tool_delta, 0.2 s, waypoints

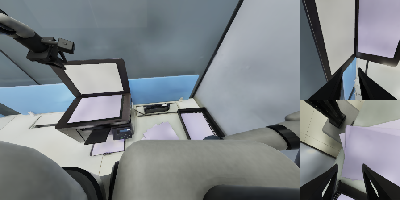R 166 564 87, -16 98 -12, -57 1 82, 49. L -400 167 387, -6 90 44, 11 45 -89, 32. Base. Camera 692, 0 72 69, 100 0 0

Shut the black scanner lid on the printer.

R500500500500500500501 L497507508498500499501
